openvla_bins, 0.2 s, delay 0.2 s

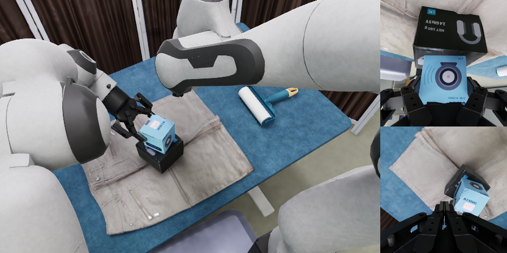R -35 -98 844, -21 45 87, -15 86 -48, 1. L -123 7 926, 73 62 27, 44 -74 51, 66. Camera 903, 0 -56 -83

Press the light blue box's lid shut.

133 125 128 128 129 127 1 128 128 128 128 128 128 197
